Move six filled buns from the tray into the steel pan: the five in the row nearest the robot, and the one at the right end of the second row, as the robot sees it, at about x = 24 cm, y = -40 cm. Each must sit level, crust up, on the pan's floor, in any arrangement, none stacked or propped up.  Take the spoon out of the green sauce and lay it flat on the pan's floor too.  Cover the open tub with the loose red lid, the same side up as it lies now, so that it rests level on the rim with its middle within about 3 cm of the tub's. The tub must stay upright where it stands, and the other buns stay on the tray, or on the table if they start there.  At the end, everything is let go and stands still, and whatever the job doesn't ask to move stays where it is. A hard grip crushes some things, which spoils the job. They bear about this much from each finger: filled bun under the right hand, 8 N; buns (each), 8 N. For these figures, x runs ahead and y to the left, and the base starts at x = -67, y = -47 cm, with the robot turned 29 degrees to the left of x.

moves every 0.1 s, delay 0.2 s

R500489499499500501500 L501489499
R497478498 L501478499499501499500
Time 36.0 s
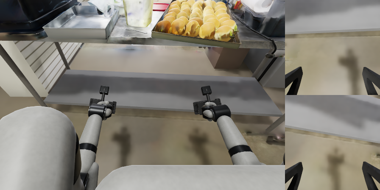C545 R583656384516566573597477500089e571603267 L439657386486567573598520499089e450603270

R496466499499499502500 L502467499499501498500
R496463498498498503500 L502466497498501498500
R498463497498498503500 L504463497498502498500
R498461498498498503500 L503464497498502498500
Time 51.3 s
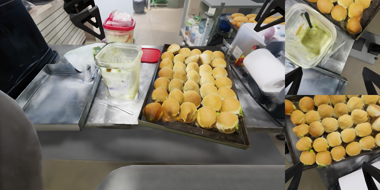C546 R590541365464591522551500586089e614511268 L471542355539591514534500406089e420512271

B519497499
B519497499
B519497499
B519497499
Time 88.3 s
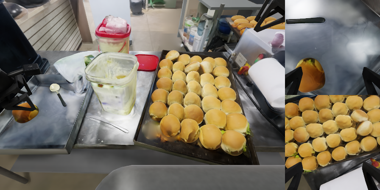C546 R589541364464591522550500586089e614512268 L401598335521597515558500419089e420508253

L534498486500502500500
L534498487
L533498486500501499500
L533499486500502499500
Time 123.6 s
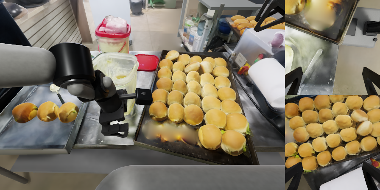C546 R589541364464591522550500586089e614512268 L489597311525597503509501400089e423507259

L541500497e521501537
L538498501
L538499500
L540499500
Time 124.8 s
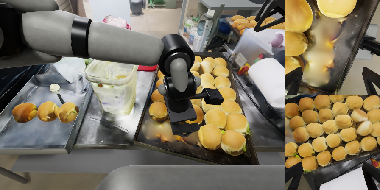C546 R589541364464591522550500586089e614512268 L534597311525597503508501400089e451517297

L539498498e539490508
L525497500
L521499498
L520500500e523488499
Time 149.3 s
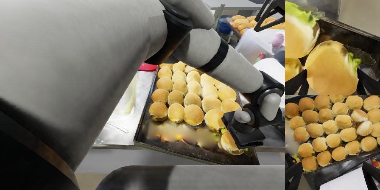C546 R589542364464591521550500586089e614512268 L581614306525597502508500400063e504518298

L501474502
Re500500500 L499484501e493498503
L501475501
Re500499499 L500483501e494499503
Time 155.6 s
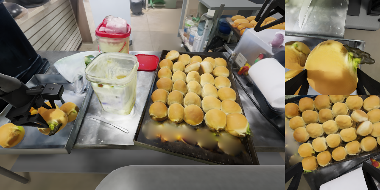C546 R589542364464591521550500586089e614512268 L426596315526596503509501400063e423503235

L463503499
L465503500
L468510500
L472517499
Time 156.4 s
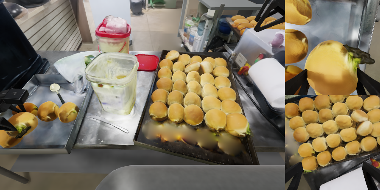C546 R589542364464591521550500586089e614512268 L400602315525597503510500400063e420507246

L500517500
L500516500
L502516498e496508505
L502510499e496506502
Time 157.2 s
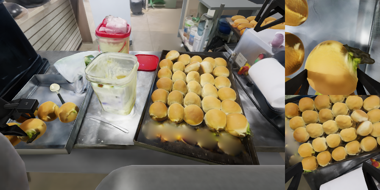C546 R589542364464591521550500586089e614512268 L400613316526596503508501400063e419512252

L501510497
L500508497
L500505497498500500517
L500503497498500500517
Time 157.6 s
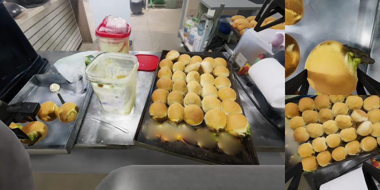C546 R589542364464591521550500586089e614512268 L400616316526596503509500400063e418513253

L501502498499500500511
L500502498
L500501498
hold
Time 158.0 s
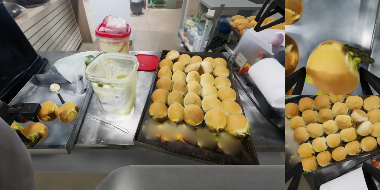C546 R589542364464591521550500586089e614512268 L400617316526597502509500400078e418513253

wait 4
L500486499500500500505
L500472500500500500505
L500461500501500500507
L501459502501500500505
L510463500501501500506
L518466500501502499500
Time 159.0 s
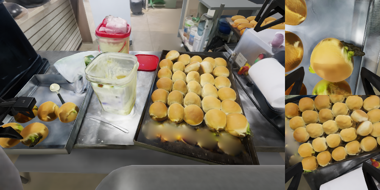C546 R589542364464591521550500586089e614512268 L400608315525597501508499400084e419510249

L529477499501503499500
L533486498501503500500
L538494496500505500500
L536496498500505500500
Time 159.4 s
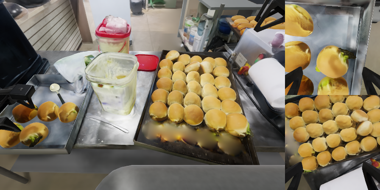C546 R589542364464591521550500586089e614512268 L408597316526597501506500400088e420506241

L535498497500504500500
L536499496500504500500
L536498497501505500500
L536497499501505500500
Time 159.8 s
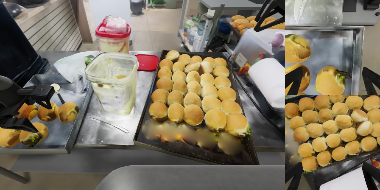C546 R589542364464591521550500586089e614512268 L423596314527596498500498400088e421504237

L536498498501505501500
L537498498501505501500
L538499498501505500500
L538498498500505500500
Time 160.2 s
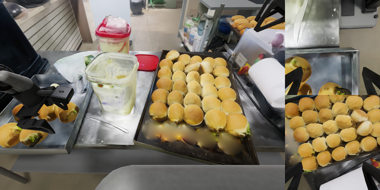C546 R589542364464591521550500586089e614512268 L437596313526596497494499400088e422503235

L538499498500505500500
L539499498500505500500
L540499497500505499500e497501508
L539499497500504499500e497502510
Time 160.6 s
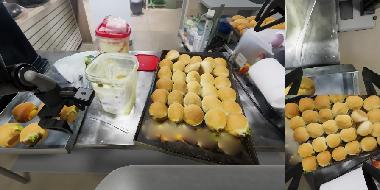C546 R589542364464591521550500586089e614512268 L451596313525597496488499401088e422503237

L538500497500504500500
L536501495500504500500
L540499497500505499500
L541499497500506499500
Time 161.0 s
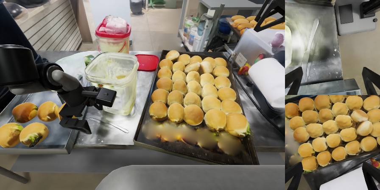C546 R589542364464591521550500586089e614512268 L466595312524597495483500401088e422503242

L540499497500505499500
L541498497500505499500
L540499497500505499500
L540499497500506499500
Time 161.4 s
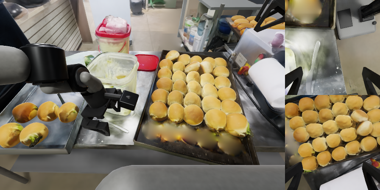C546 R589542364464591521550500586089e614512268 L480596311524597494477499403088e424502250

L541499498499505500500
L541499499499505500500
L541499500500506499500
L540500500500506499500
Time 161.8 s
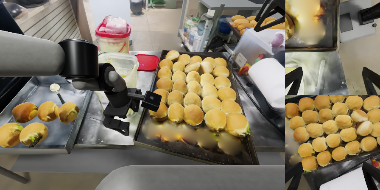C546 R589542364464591521550500586089e614512268 L495595311524597492471499404088e427503262

L540500501500505499500
L540500501499505499500
L538499504499504500500
L539499504500505500500
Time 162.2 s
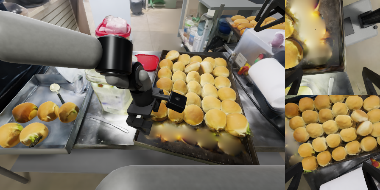C546 R589542364464591521550500586089e614512268 L510595311524597490464499407088e433504275

L540499503500505499500
L539500502499505499500
L539500503500504499500
L539499502500505500500
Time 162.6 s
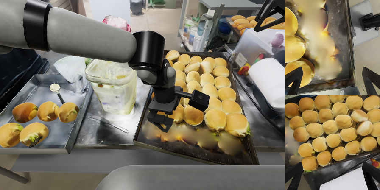C546 R589542364464591521550500586089e614512268 L524595313523597489459499409088e443507287

L539499501499505500500
L539499502499505499500
L539500501499505499500
L539499501499505500500
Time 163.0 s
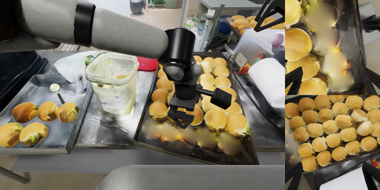C546 R589542364464591521550500586089e614512268 L539595316522597489454501411088e454510295

L539498501499505500500
L539499502500505500500
L538499502500505500500
L539499502500505500500
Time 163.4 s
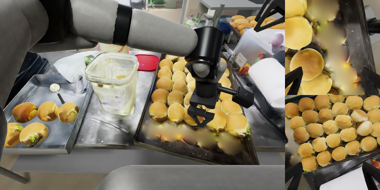C546 R589542364464591521550500586089e614512268 L554595317521597486449499414088e466514301

L539498502500505499500
L539498502500505499500e532512505
L540498501500506499500
L540499501499505499500
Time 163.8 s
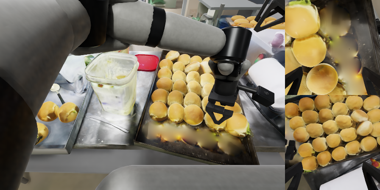C546 R589542364464591521550500586089e614512267 L568596320520597486444500417088e479517304

L525499498499504499500
L523498498500504499500
L522498501500504500500
L525498501500504499500
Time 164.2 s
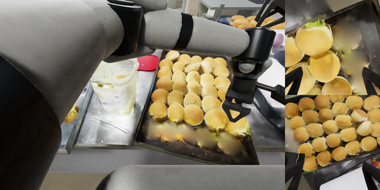C546 R589542364464591521550500586089e614512267 L580596321520597485440500420088e490520304

L517497497500503499500
L513499498
L512498501500502500500
L512498502
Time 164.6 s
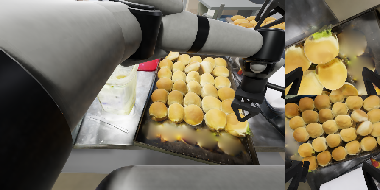C546 R589542364464591521550500586089e614512268 L587596321519597485438500422088e497521303

L512498499
L510498499
L509498499499502499500
L509498500
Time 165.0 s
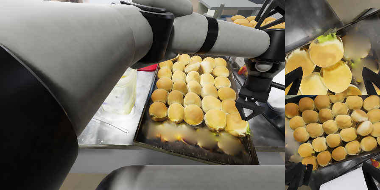C546 R589542364464591521550500586089e614512268 L590596322518597485437500422088e501522302

L508498500
L506498499
L504498498
L502498499
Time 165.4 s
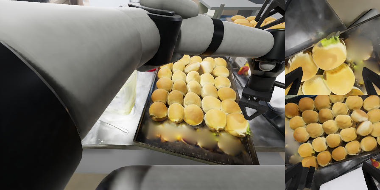C546 R589542364464591521550500586089e614512268 L593596322519597484436499423088e503522301

L501498500
L501498500
hold
hold
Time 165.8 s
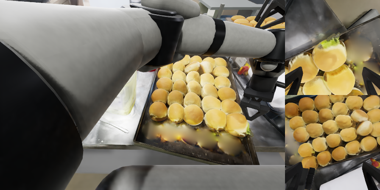C546 R589542364464591521550500586089e614512268 L594595322519597484436500423088e504522301

hold
L500502500500494500500
L499505501500487500500
L499507500500482500500
L500507496500482499500
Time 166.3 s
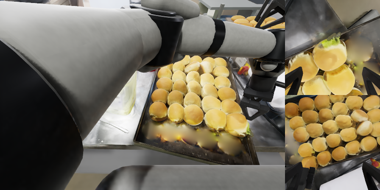C546 R589542364464591521550500586089e614512268 L593596323519597485440500420088e504523301

L501506494500483499500
L500507495499482500500
L499511497499482500500
L500515496499483500500
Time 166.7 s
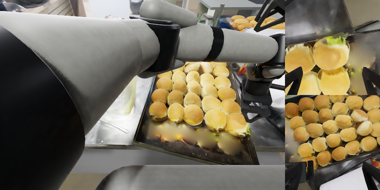C546 R589542364464591521550500586089e614512268 L592599324523597492463501407088e504527302

L500521495499490500500
L501525495499496500500
L500528497499499500496
L499530498
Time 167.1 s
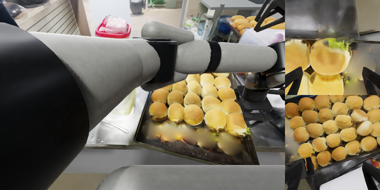C546 R589542364464591521550500586089e614512268 L593605323526597496480501402088e505534303

L499526499500500500495
L500522499
L500513499501500500495
L500505497500500501495
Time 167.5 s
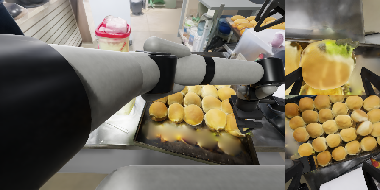C546 R589542364464591521550500586089e614512268 L593615323526596495481500402084e506540302

L500501497500501501495
L500501497500501501495
L499501498501501501495
L499501498501501501495
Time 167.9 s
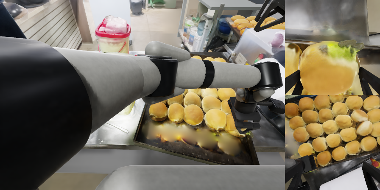C546 R589542364464591521550500586089e614512268 L593617323526596495482500402077e506541302

L499500498500500500495
L499500499500500500495
L499500500500500500495
L500500499500500500495
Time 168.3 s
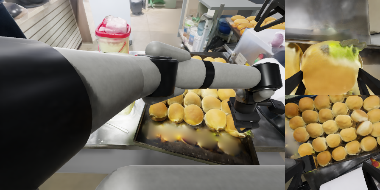C546 R589542364464591521550500586089e614512268 L593617323526597496482501402070e506541302

L500500499500500500495
L500500499500500500495
L500499499500500500495
L500499499500500500495
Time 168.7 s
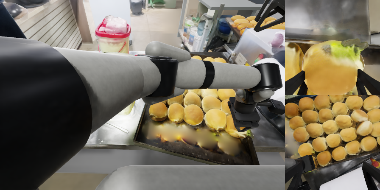C546 R589542364464591521550500586089e614512268 L593617323526597496482501402065e506542302

L500499499499500500509
L500487499
L500474500
L500465499
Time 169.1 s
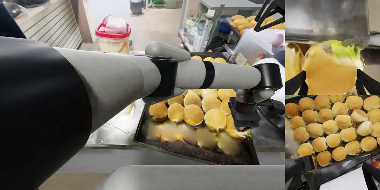C546 R589542364464591521550500586089e614512268 L593617323526597496481501402063e506541302

L501460504
L499461504
L498461506e497482501
L498476505
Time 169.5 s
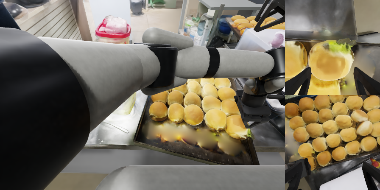C546 R589542364464591521550500586089e614512268 L593605321525597494481499402063e505535303

L500490506
L499497506
L499497505
L499497505
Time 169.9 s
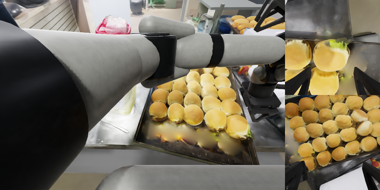C546 R589542364464591521550500586089e614512268 L594597321526596494481499402063e504532303

L499498506
L499498504
L499498502
L499499501
hold
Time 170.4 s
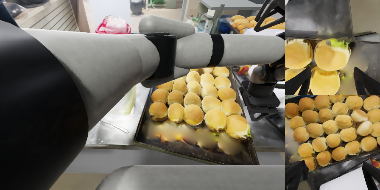C546 R589542364464591521550500586089e614512268 L593597322526596495481500402063e504532303

hold
hold
L501499500500500500528
L500500500500500500528
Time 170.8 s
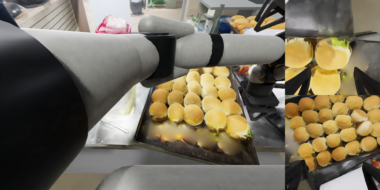C546 R589542364464591521550500586089e614512268 L593597322526597495481500402063e504532303

L500500499500500500517
hold
hold
hold
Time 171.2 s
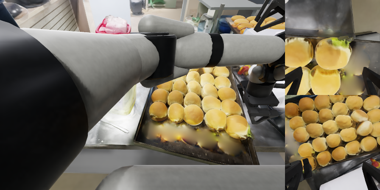C546 R589542364464591521550500586089e614512268 L593597322525597495481500402089e504532303

hold
L501511498500501500500
L501523495500502501500
L502531495
L503531495500502500500
L503528497
